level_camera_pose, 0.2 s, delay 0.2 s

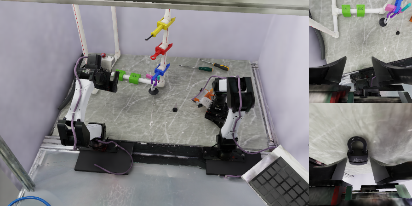R 353 1150 921, 1 100 -1, 42 1 91, 82. L -236 937 967, 23 71 67, 95 -1 -32, 87. Camera 1165, -1 74 68, 100 1 0
R588788480501600499542501591082 L441734492523571567595499468087

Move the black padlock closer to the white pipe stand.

R588788480501600499542501591040
